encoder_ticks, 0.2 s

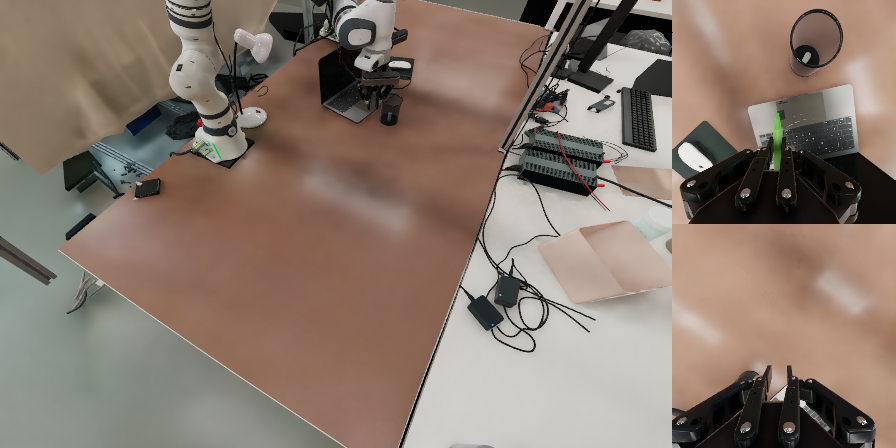R joints 22 14 13 -120 -6 133 94, 476 -196 158, 1 -3 -100, -81 -58 1, 27. L joints -33 17 -17 -120 7 136 -30, 376 83 142, 0 -2 -100, -42 -91 2, 14. Camera 849 -1167 878, -28 49 -83, 88 47 -2
2300,2213,2195,684,1978,3564,3113,27,1671,2242,1850,680,2131,3596,1707,14

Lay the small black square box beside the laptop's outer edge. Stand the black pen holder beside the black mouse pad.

2270,2140,2183,588,2022,3598,3108,27,1632,2275,1853,723,2156,3577,1622,0
